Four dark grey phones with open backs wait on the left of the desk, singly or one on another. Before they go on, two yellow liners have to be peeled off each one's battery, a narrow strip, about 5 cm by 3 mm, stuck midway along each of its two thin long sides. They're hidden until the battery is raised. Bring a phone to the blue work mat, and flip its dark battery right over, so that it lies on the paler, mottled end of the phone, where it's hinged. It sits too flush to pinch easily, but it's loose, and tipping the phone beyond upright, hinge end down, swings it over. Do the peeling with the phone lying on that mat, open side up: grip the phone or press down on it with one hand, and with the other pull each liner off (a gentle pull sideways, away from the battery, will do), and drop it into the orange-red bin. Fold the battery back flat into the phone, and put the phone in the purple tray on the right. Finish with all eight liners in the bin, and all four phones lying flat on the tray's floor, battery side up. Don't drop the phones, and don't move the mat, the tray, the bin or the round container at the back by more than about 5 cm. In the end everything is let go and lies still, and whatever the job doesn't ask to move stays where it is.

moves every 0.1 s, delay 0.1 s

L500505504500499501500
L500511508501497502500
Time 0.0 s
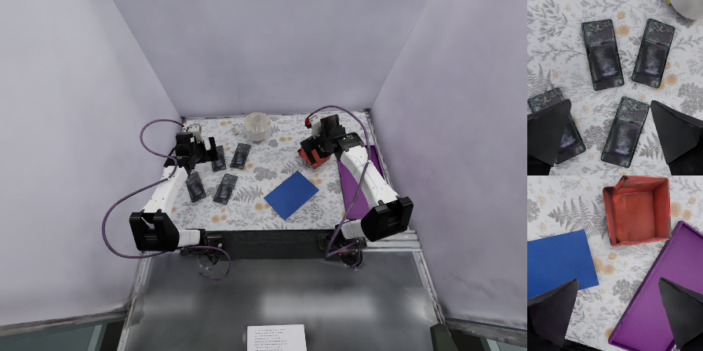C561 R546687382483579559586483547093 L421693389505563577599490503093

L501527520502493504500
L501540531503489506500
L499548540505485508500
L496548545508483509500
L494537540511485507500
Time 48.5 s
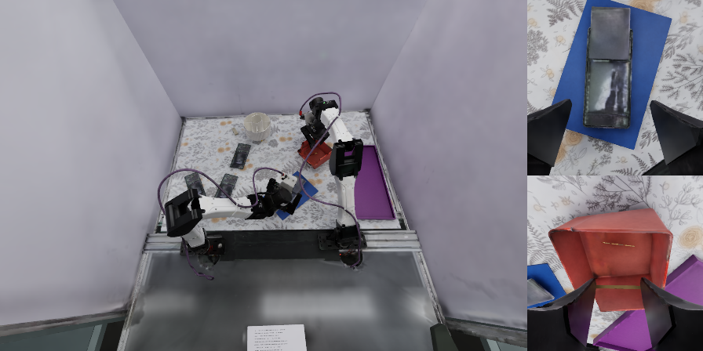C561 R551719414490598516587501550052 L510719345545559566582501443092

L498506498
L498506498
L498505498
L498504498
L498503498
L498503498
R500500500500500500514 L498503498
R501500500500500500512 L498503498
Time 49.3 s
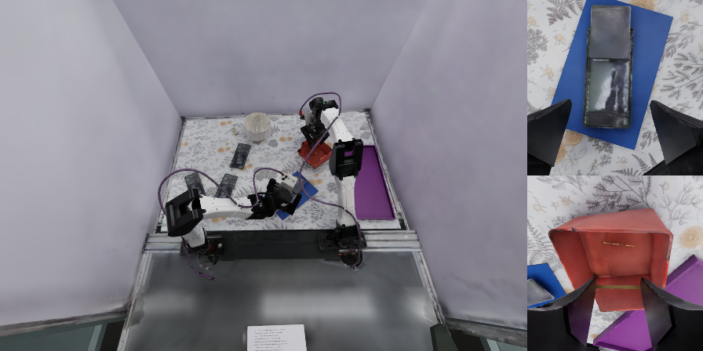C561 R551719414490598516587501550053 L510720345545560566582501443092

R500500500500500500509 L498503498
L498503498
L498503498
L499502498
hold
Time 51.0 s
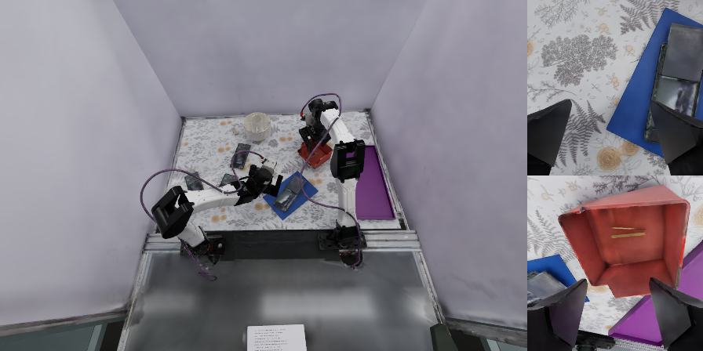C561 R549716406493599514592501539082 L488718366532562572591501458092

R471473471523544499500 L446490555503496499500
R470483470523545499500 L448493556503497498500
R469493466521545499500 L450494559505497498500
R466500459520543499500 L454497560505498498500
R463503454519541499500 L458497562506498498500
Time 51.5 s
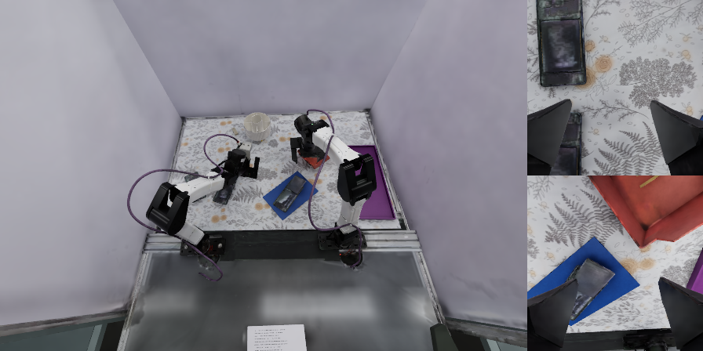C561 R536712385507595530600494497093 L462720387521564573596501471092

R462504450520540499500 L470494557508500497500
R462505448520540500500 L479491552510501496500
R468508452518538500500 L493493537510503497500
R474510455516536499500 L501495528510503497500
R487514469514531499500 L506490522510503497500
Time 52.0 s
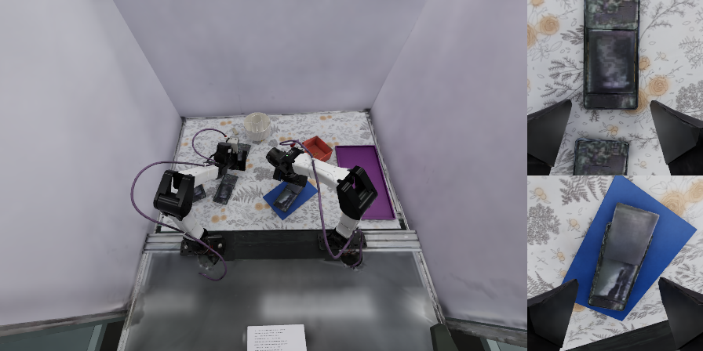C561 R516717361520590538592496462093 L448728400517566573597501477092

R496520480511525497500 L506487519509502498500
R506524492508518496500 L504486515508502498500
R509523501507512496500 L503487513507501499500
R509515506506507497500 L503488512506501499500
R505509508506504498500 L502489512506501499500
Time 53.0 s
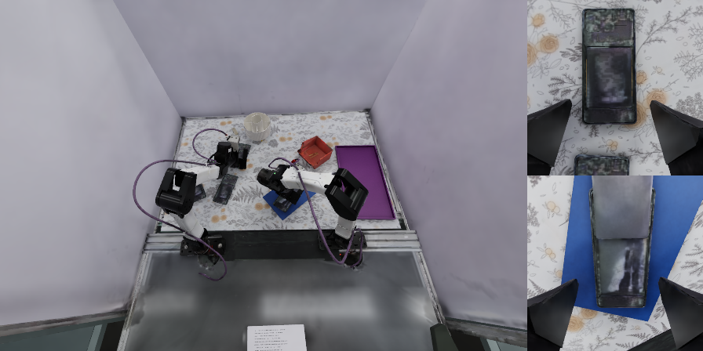C561 R512727352529588538580500440093 L449727404520561577597501474092

R506499506504501496500 L500496504
R506499505504501497500 L501497503
R504499504503501497500 L501498502
R503499502
hold
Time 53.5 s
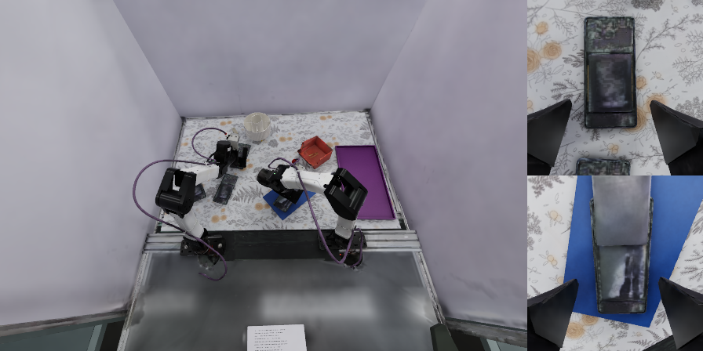C561 R514727354532585542580500440093 L449725406521559578597501474092

hold
L500502498
R500500498
hold
hold
hold
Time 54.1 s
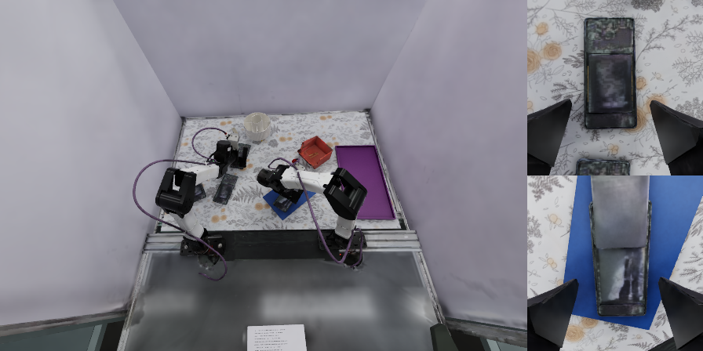C561 R514727354532585542579500439093 L449725406521559578597501474092

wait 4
R499502499 L499503499
R499504499 L499506499
R500509498 L499512500
R500515497 L499517501499499500500
R500518497 L499522501
R499519498 L498523500
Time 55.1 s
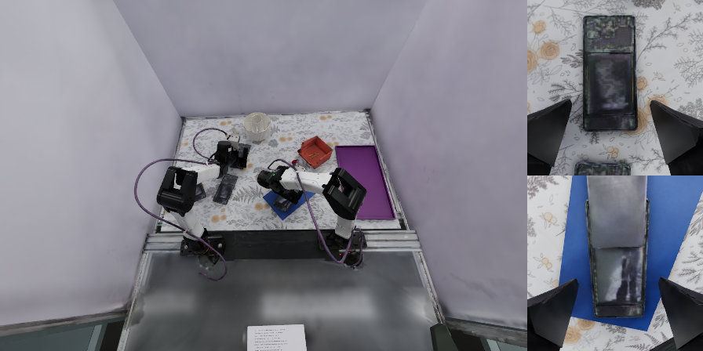C561 R515730352534585541580498440093 L450728406520560577597501474092

R497514500 L498519499
R497511501501501503500 L498517498
R497508501501501503500 L498512498
R497508501 L498509498
R498509501 L497508497
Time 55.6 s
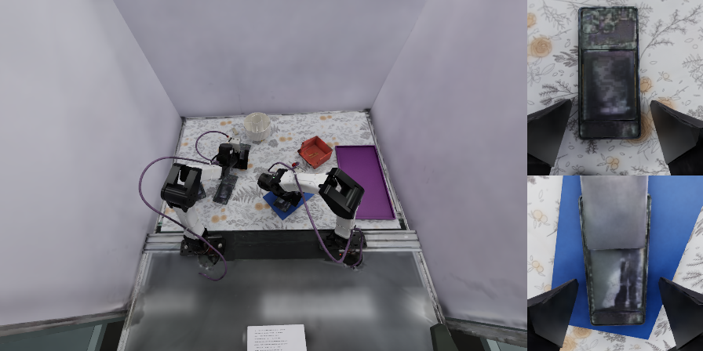C561 R515733352533585541579498439093 L450733407520560578597501474092

R499509501 L497507496
R499509501 L497508495
R499508501 L497509495
R499507501 L497509495
R500506501 L497508495
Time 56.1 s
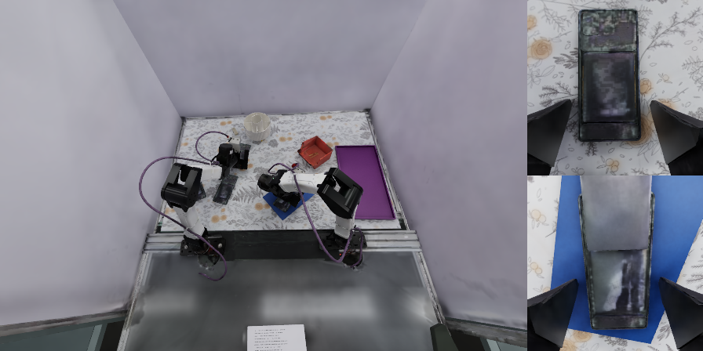C561 R514735352533585542579499439093 L450733407521559578597501474092

R500505500 L498504497
R500504501
R500504500 L499498501
R500504500 L499498501
R500504500
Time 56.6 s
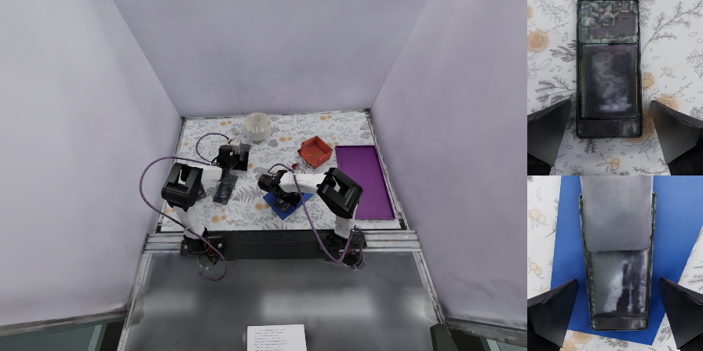C561 R514735353533585542579499439093 L450735406520560577597501474092

R500502500
hold
hold
hold
hold
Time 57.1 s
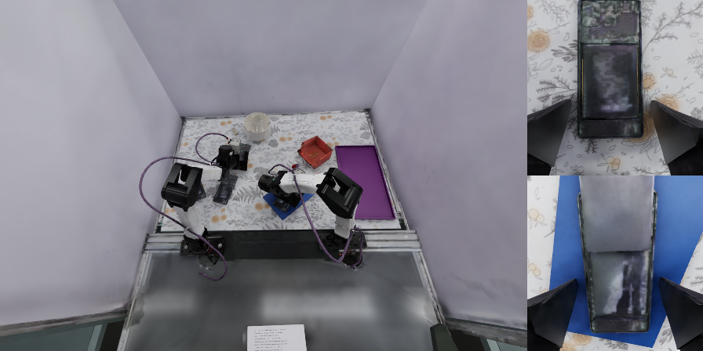C561 R514736353532585542579500439093 L449735406520560577597500475092

R500500499499499500465 L500499500501499500465
R500500500499499500465 L500499500501499500465
R500500500500500500476 L501499500501500500475
R500500500500500500483 L501499500500500500483
R500500500500500500483 L501499500500500500483
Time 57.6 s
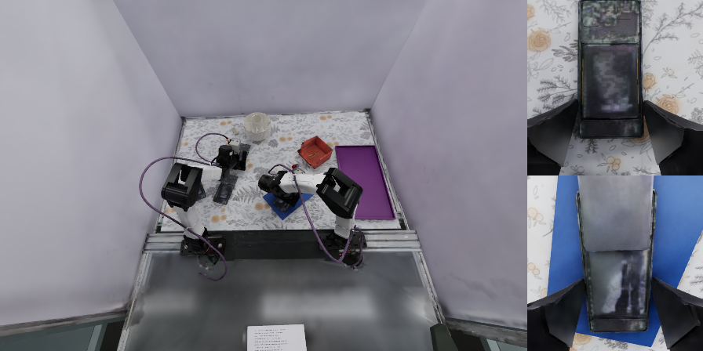C561 R514736352532585542579500439076 L449735406520560578597500475076

R500499500500500500483 L501499500500500500483
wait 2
R500497500 L501497500
R500495500 L501495500
R500488500 L501488500
R500481500 L500481500
R501470502 L500471499500500502490
R501459503502500500490 L500462498501501503490
R503442511507500502490 L500453495502504511490
R508431517511499502490 L499444494504507517490
R516418525516499501490 L500440488505512527490
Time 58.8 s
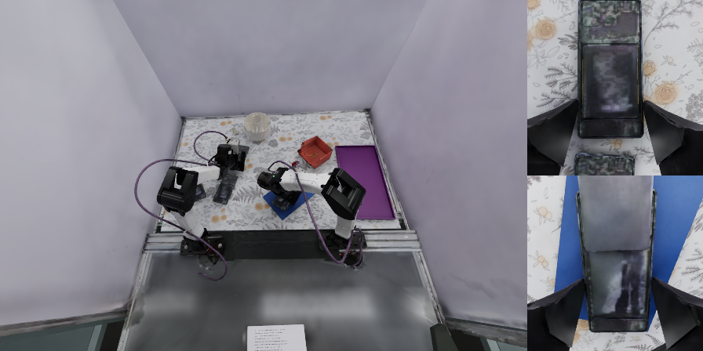C561 R514728352531586541579500439076 L447730402517565574597504475076

R524411532521500499490 L499441481505516535490
R529407537525500498490 L496448476503517541490
R533406539527500497490 L493454473502517545490
R535406540530500497490 L491458473502516546490
R536405542532500497490 L490460472502516547490
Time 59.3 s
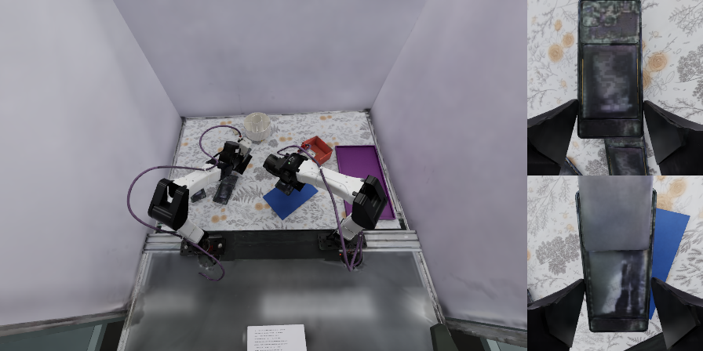C561 R519701362526577558579518441076 L450715392507568573581539456076

R536405544534501498490 L490460474503516547490
R536403546536501499490 L491459475504516547490
R534402548540501500490 L493459477504515547490
R533400548542501501490 L494460477505515548490
R532402547543502502490 L496461478505515548490
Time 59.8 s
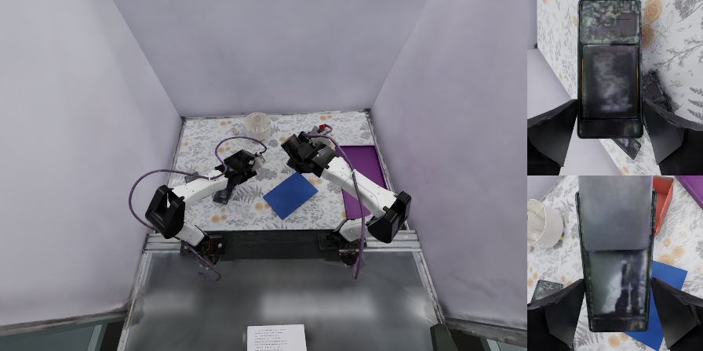C561 R531674374524555580580536451076 L452709380490568573538571440076

R532408545543503502490 L496463478505514548490
R531414543543502503490 L497466478505514548490
R529416540543502504490 L498469478505513549490
R528415536545500506490 L499474479505513549490
R525413533547498507490 L499479479504513550490
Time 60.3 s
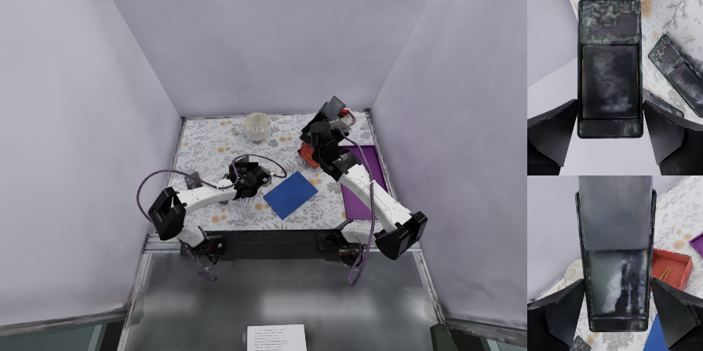C561 R544654389526521594579552467076 L456702370478557579486579440076

R524416528549497507490 L497483483504510545490
R524416524550496507490 L495486486503508540490
R522421519551495507490 L492487491503504531490
R521425516551495506490 L491487495504502523490
R519433511549494505490 L494487495503499513490
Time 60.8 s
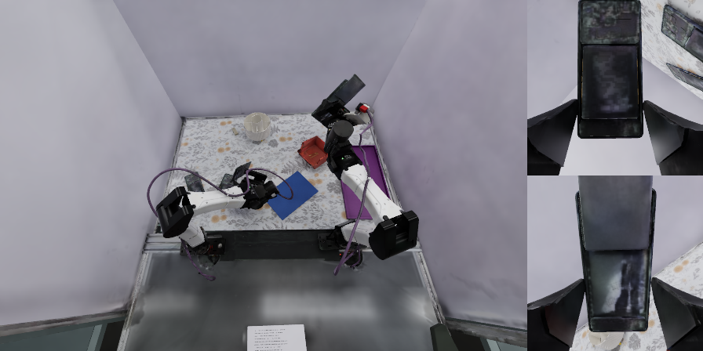C561 R557640404529480594575566491076 L459700364471547584450567446076

R518436505548494504490 L497487493502497505490
R514439496544494504490 L506487488499494493490
R510441489540494504490 L515485486498492481490
R504446482533495503490 L523486484496489470490
R501451480526495502490 L524491481494488466490
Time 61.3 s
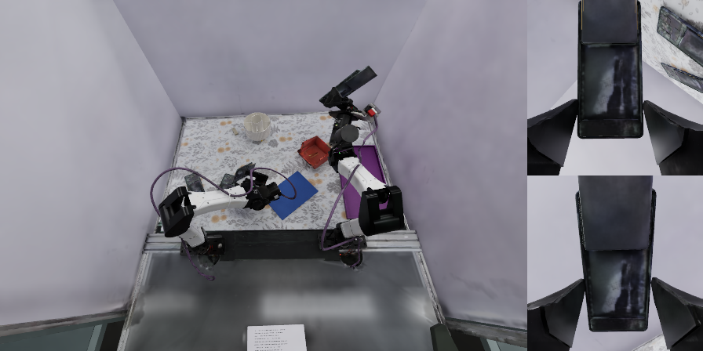C561 R564635412529455585573567511076 L462699362473551582460571443076

R503458482516498503490 L526497479492487463490
R506465486508500504490 L527500479491487462490
R513471492499503506490 L530503480490487461490
R519471494492506509490 L534502481491487459490
R524469495488509511490 L538502483492487457490
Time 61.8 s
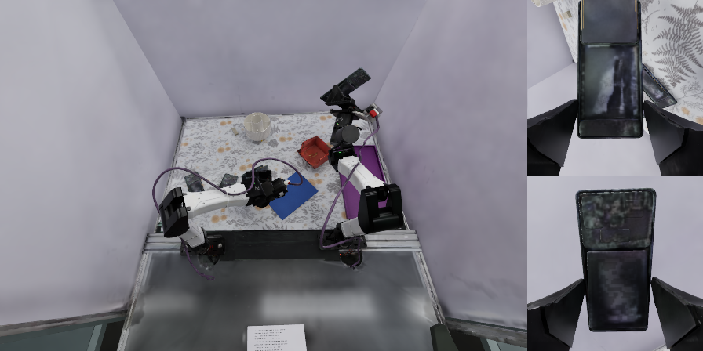C561 R565634412530455584572569511076 L473700355490568573504573432076

R528471495485511513490 L544500484493487454490
R530483496482512514490 L549500487494487452490
R530497499478512514490 L551503488494487451490
R530509499475512514490 L552510489493487452490
R529515499474513514490 L554515489493487452490
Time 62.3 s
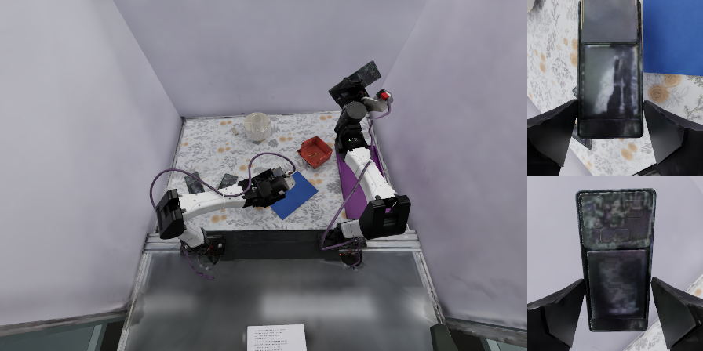C561 R573631413545483587562576482076 L486705350515574565548553430076

R529525500473513514490 L558516492493488452490
R529533499472514514490 L561516494494488451490
R531542496471515515490 L557515497496490457490
R531545493471516515490 L552516499498491462490
R532551490470517516490 L541518501499494473490
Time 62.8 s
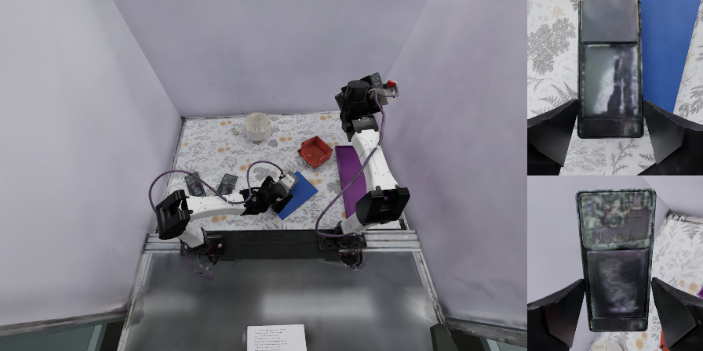C561 R582645416557525578546569444076 L500718346538568563575517436076

R533557487469518515490 L530518502500496481490
R532564485469518515490 L522510504502498487490
R529569483469517515490 L518505504503499490490
R526571482471516515490 L515498504503500492490
R524570482473515514490 L513495503503500493490
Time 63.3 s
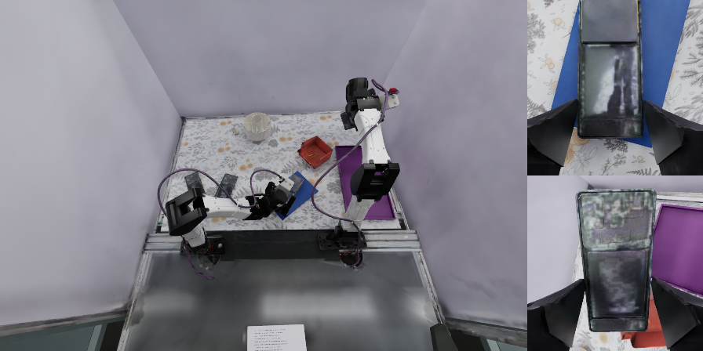C561 R594674413562564544522540411076 L506728345545563563579505439076

R522569483477514512490 L510494502502500495490
R520567485479513510490 L509494502502500496490
R518563489484512508490 L508495501502500497490
R516562492486510507490 L507495501502501497490
R514555496491508505490 L507496501502501497490
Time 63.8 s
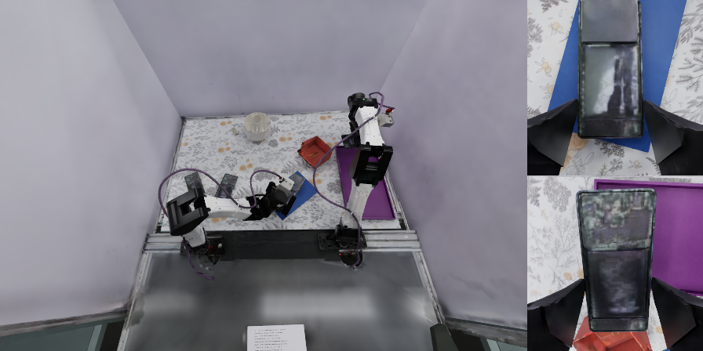C561 R601705407555583508505507400076 L507727346547561564579503439076

R512549500494507503490 L505497502
R510537505498505501490 L502498502
R508527511502504500490 L500500501
R508517511504503499490
R508510509505503498490
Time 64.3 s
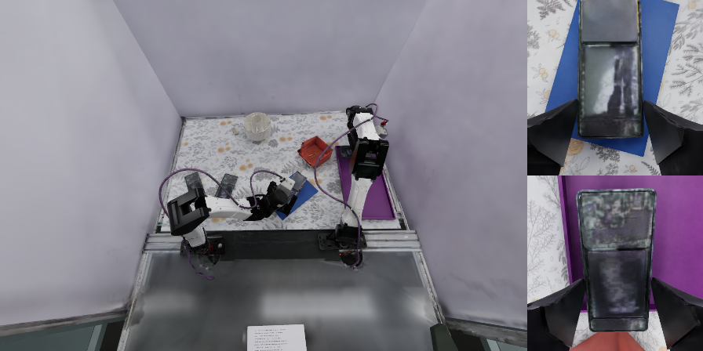C561 R603725406551586496500495400076 L509726346549559564579501439076

R508504507505503498490
R507500506504503498490
R507497505504503498490
R507496504503503498490
R507496504503502498490
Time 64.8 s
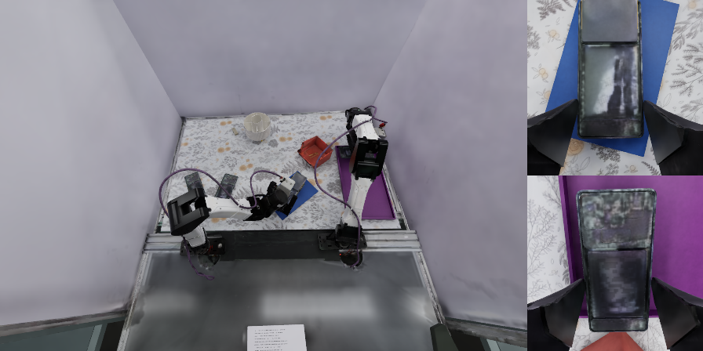C561 R603727407551586497500497400076 L509726346549559564579501439076

R507496503503502498490
R507496503502502498490
R506497502502502498490
R504497501
R502497502
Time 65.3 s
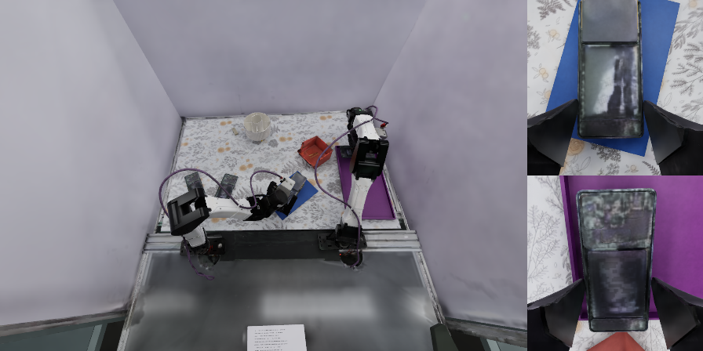C561 R605727407551586498498499400076 L509726346549559564579501439076

R502497501
R502497501
R501497501
R501497501
R500498501
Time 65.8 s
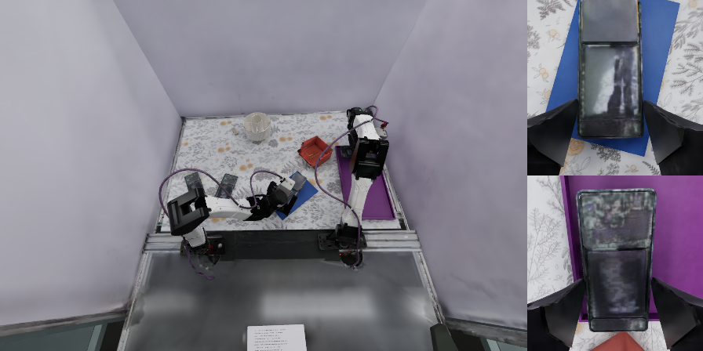C561 R605726407552585498497499400076 L509726346549559564579501439076

R500498501
R500498501
R499498501
R499498501
R499498501
R499498501
R499498501
R500498501
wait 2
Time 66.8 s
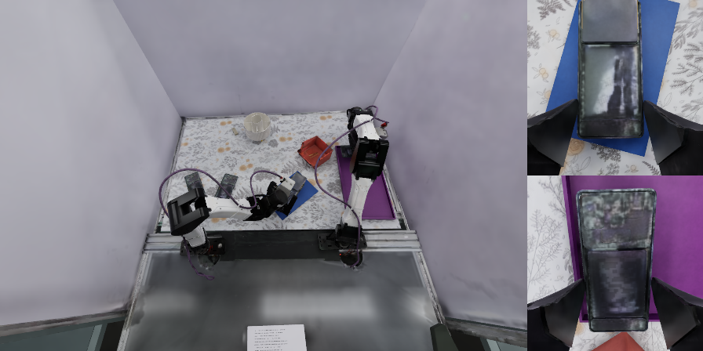C561 R605726407552585498497499400076 L509726346549559564579501439076

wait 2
R500501500 L500501500
R501501499 L500503500
R504505499 L500507500
R506508499 L500511500
R507512498 L501515500
R507517496 L503517501
R506521493 L504515501
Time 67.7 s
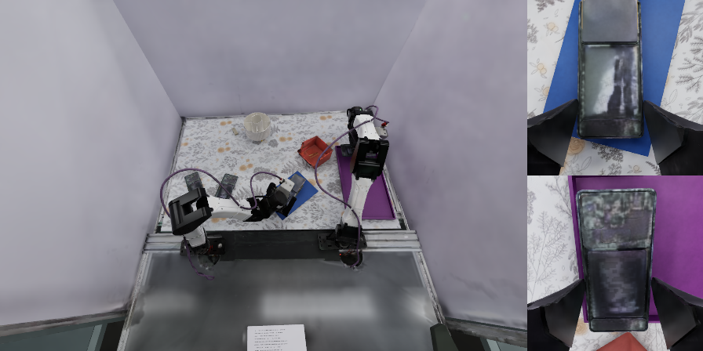C561 R606726409553585500497502400076 L507730346548560564579502439076

R504522493497500501490 L504512501500499498490
R503521494497499501490 L504509500
R503520494497499501490 L502509499499499499490
R503522494497499501490 L500509498
R503523493496499501490 L499509498
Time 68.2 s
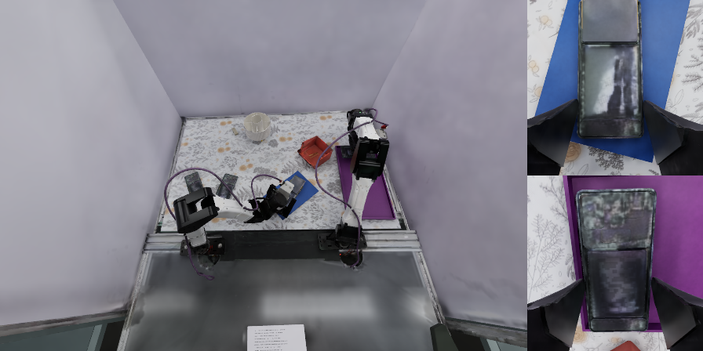C561 R607730409553585500496503400076 L508733346548560564579502439076

R502523492496499501490 L499509498
R502524492496499501490 L499508498
R502524491495499501490 L499508498
R502522492495499501490 L498508497
R502520492495499501490 L498508497
